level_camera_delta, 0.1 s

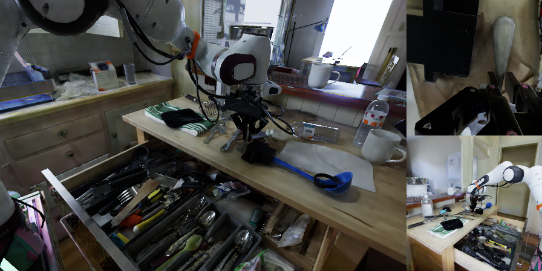R 173 365 668, 8 99 9, -81 1 59, 14. Camera 402, 1 48 88, 100 -3 0

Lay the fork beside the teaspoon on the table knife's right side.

R500504500501500500486
